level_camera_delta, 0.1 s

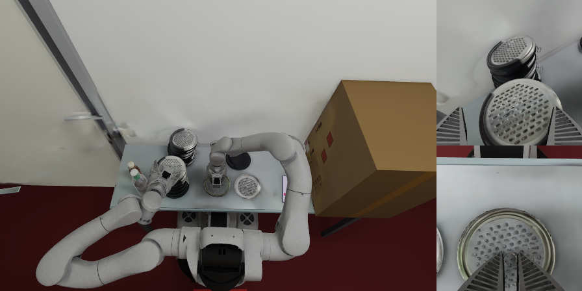R 22 1261 541, 0 100 1, -100 0 1, 18. L -218 1074 529, 3 62 78, 86 38 -33, 119. Camera 1295, 2 85 53, 100 -3 0

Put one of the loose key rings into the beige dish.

R501502500500500500497
